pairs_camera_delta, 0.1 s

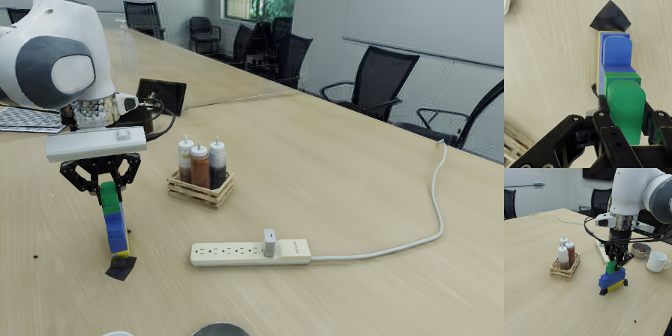R -291 60 568, -8 85 52, -90 15 -40, 31. Camera 502, 6 -85 -53

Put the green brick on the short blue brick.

position x=-1 y=+0 z=-2 rotation rx=+0.5 ry=+0.7 rz=-0.2 grip=+15
